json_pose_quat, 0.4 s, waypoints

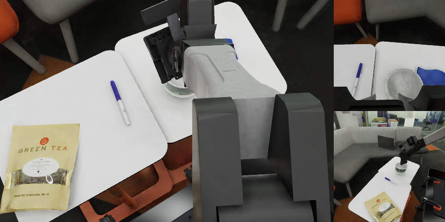R 431 -193 161, 65 -1 -76, -4 -100 -2, 48. Camera 150 -1 750, 31 -20 -93, -53 -85 1
{"arm": {"position": [0.431, -0.193, 0.161], "rotation": [0.000, -0.937, 0.022, -0.348], "gripper": 0.048}}

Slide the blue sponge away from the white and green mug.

{"arm": {"position": [0.403, -0.357, 0.154], "rotation": [0.074, -0.874, -0.114, -0.466], "gripper": 0.047}}
